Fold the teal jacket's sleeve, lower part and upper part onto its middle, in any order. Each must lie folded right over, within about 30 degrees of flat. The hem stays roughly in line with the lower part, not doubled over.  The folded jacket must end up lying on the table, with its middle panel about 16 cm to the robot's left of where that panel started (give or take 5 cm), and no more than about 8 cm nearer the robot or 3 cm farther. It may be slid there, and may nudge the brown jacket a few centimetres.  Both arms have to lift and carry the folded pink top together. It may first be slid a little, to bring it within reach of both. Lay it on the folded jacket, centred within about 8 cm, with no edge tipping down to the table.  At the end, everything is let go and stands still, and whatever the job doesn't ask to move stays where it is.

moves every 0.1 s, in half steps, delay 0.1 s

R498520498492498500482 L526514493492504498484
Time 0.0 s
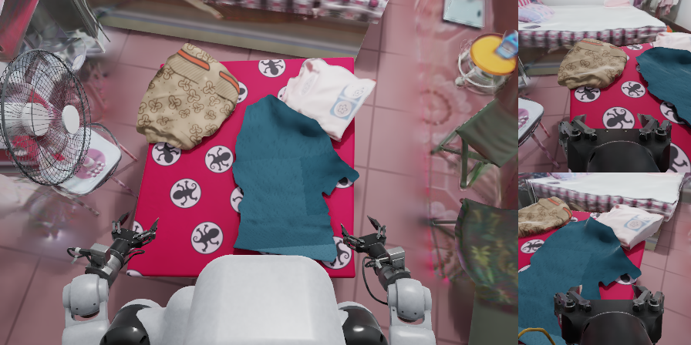C571 R572768305478561577597502525088e579712158 L410765307522558578596500473088e409719160

R499542494484494500482 L554526487484508497484
R499550496482492500488 L569528486484512497489e448478513
R501530496490496500500e549480519 L543514493492508498500e451470508
R499528496490496500482e553472520 L542520487488510499484
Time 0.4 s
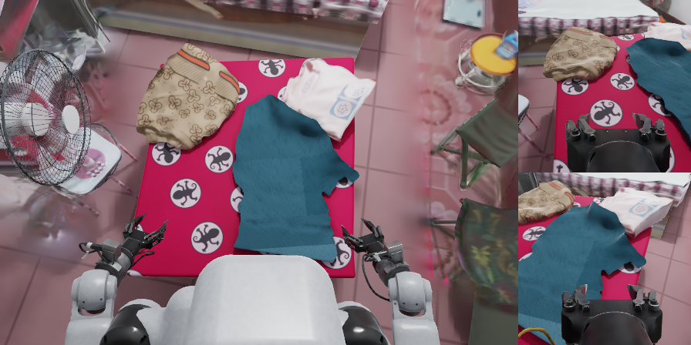C571 R572775305476567570596505528071e586712162 L420770305527565571595495468073e403717163

R498546489482494498482 L554528485484510498484
R502552492480494500488 L569528486484512497489
R500530498490496500500e549478529 L544514493492508498500e437468527
R500530498490496500481e556468533 L543518489490508498483e424460537
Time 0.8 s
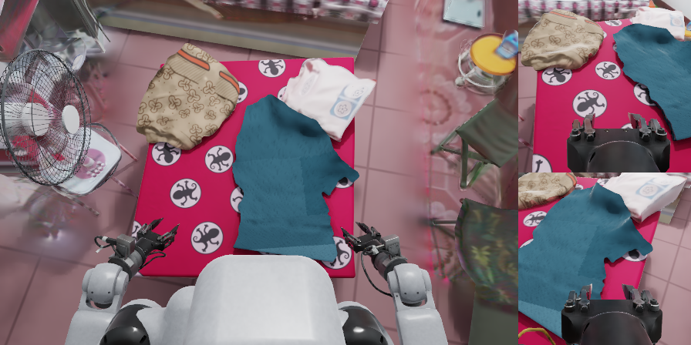C571 R572783304474575561595508531053e596709168 L430775303532571563593491463057e392714168

R498546489482494500481 L557530482484510498484
R502552490480494500488 L568534480482514498489
R503530497490496500500e547472539 L543516489490508498500e430466558
R503530497490496500482e553462547 L539518488492508498483e451482553
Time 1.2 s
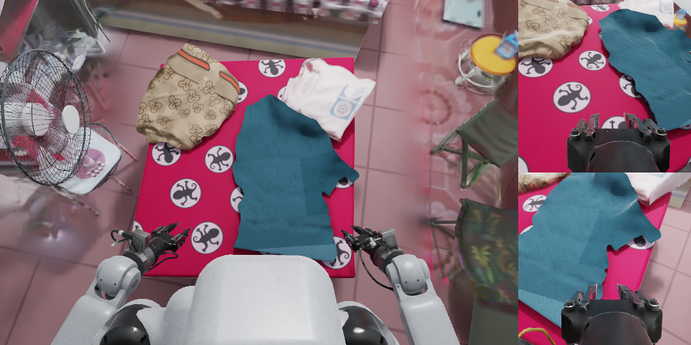C571 R571791303471580552593512533035e606705177 L440780300536576554590486460041e377708179

R501546488482494498482 L555528482488510499484
R502552490480494498488 L565532482486510497490
R502530498490496500500e540472550 L543518491492506498500e456490568
R504530499490496500482e546462559 L539520490490506498484e462496569
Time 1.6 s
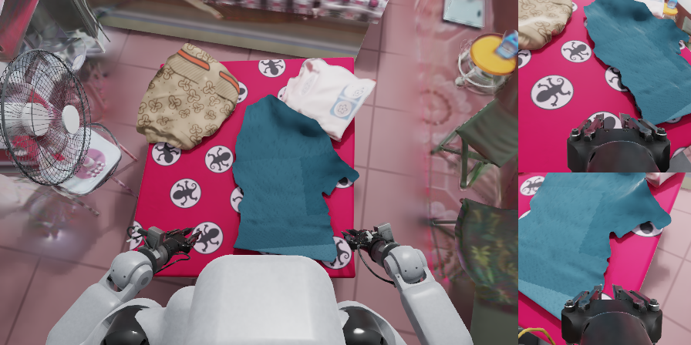C571 R571799301469585542592516535018e615701187 L450785297540579546588481457026e369708192

R503546488482494498482 L554528485488510499484
R504552491480494498491 L565532486486510499490
R502530498490496498500e533470563 L541516493492506498500e476502572
R506508501e527456545 L532524495494506499490e491514551
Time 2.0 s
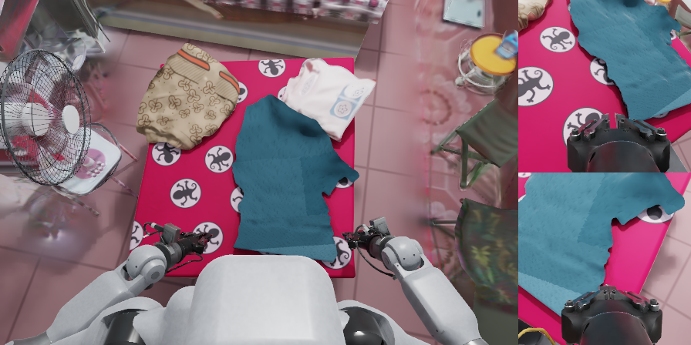C571 R571807300469589532591519537000e622697198 L460789295543582538585476454010e364712206

R503504495 L541542489490506500490
R501504496 L547546490490506498500
Re514468530 L529526496497506497500
Re518458539 L517526498496504499500e496506536
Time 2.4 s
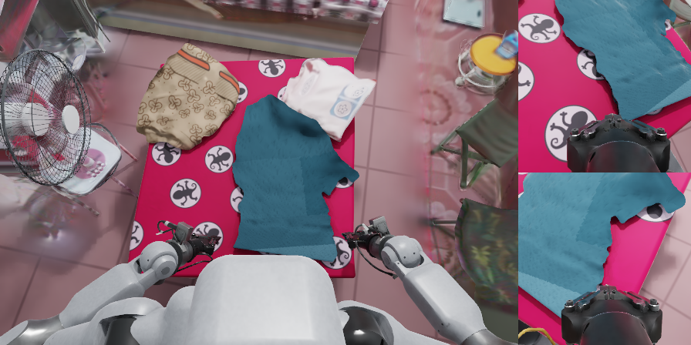C571 R571807300468589532591519537000e625692203 L467797293545584531583473452000e364716215

R503502497 L517530498e498508538
L513530497498502502500
Re511466533 L511526494
Re514460540 L511520498498500500500e498502526
